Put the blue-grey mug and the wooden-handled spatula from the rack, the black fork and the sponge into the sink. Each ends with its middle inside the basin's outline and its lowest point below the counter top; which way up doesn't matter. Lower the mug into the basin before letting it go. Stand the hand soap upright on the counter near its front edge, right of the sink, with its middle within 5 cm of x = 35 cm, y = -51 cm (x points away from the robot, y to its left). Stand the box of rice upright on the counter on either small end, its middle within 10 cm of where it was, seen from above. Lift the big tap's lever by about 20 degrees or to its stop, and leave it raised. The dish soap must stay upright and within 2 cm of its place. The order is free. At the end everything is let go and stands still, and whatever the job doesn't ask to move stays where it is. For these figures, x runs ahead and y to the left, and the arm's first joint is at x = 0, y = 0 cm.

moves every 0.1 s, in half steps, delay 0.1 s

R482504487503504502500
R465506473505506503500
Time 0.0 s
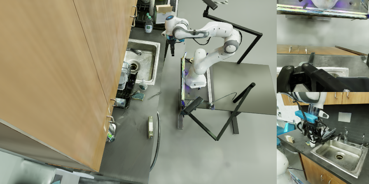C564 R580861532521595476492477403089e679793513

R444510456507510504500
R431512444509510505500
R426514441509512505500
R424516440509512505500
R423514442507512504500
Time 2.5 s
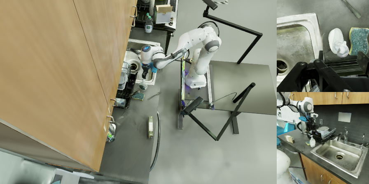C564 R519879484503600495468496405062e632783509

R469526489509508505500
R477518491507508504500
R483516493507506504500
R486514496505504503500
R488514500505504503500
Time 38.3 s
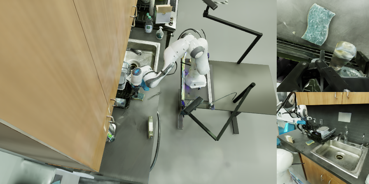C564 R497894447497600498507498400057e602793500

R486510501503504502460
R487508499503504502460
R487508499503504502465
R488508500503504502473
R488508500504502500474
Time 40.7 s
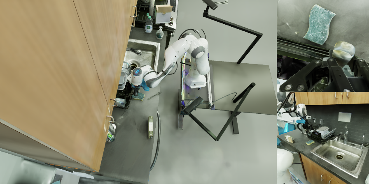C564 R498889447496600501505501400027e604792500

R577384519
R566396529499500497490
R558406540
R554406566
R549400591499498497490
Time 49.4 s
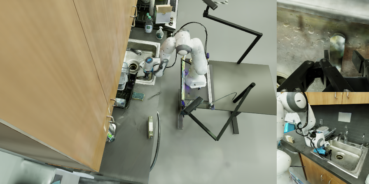C564 R522956528496599510503510401046e590799514

R513412473495500501500
R516404461493502500500
R517396450490504501500
R515386435487504502500
R514378425487504502500
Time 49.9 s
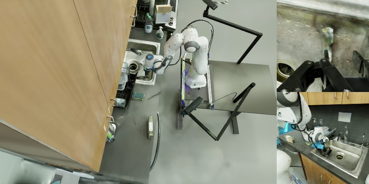C564 R522940523494600507501507400046e603791514

R514384420487504502500
R512392419487504502500
R508406422487504502538
R506418422487506502538
R501428422487506502536
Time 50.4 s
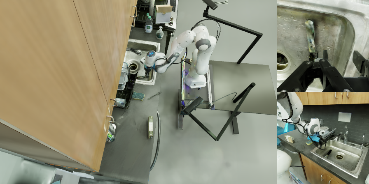C564 R522920510492600501500501400054e620785513

R495432421487506502525
R490434418488506500516
R484434417488506500506
R478436414488506500500
R475440412488506500500
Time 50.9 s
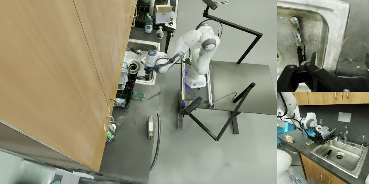C564 R521907497490599495497495400084e629783512

R473444411488506500500
R470446409488506500500
R468448408487506499500
R466450407487506499500
R463456405487506499500
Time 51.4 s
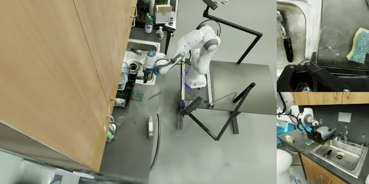C564 R516897483487599490495490401084e630783511

R458460404487506499500
R455466402488506497500
R450472402488506497500
R444476401486506496500
R442480401486506496500
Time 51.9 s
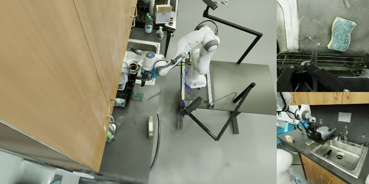C564 R510888469484598485493484402084e627784509

R436486403486506496500
R433488404486506496500
R428494405486506496500
R422500407486506496500
R418508411483506497500
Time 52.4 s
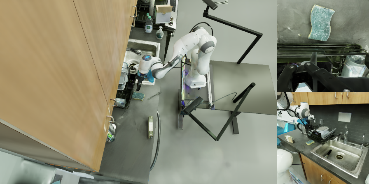C564 R501884456482596480490478403084e620785507

R410516416483508497500
R405526424482508499500
R399534430481508501500
R397544438481508501500
R396550444483506502500
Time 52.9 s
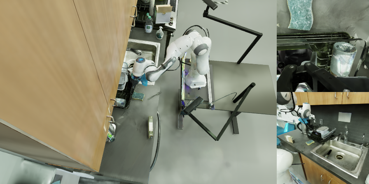C564 R488885447480594473486470406084e608789503

R397556454482506503500
R403558460482504503500
R423550469486502504500
R434546471487502502500
R446540469487502502500
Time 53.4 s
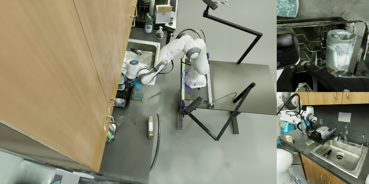C564 R474892443477592467482463409084e596796501

R452538467486500504500
R461532471489500503500
R467534474492498502500
R473532475492498502500
R476532474492498502500
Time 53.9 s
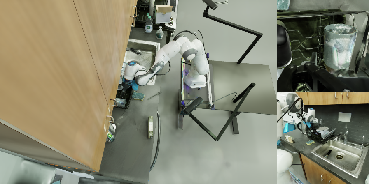C564 R469896441476590464481459411084e591800500

R478532474494498503500
R479528476
R482532476
R482538476
R484538477
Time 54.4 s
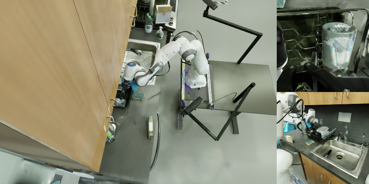C564 R467898440474589462482457411084e589801500

R485536478
R489530480
R490524481
R490520481
R490520481
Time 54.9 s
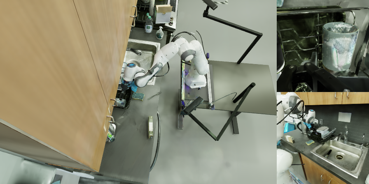C564 R466900439474589462482457412084e587802499

R491518483
R491514488
R492506493
R496498495
R498496499
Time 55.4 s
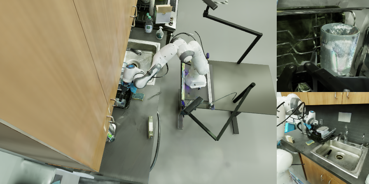C564 R465903437475588460483456412084e586804499

R502494501
R502498504
R504500505
R503500506
R504500505
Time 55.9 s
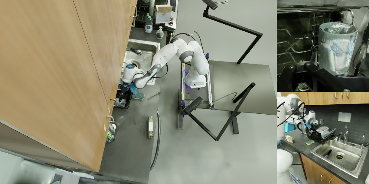C564 R465902437474588460483455412084e585804499

R505500503
R505498503
R506498501
R506498501
R505498503
R505498503
R505498503
R505498503
R506498501
R501518491503502499500
R496536484507504500500
R494536483507504500500
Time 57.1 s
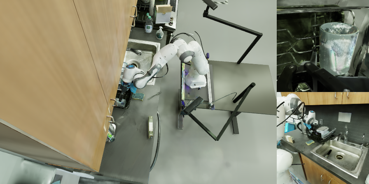C564 R465903437475588461483456412084e585804498

R484544479506504501500
R476548482505504503500
R471548486505504503500
R469540489505504503500
R468534488503504502500
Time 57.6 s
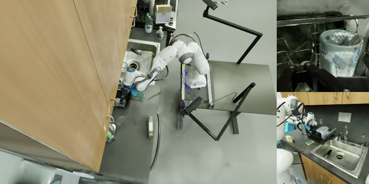C564 R466909434475589463483458411084e584806495

R468530488503504502500
R466528487
R466530487502504504500
R469526486
R469526486
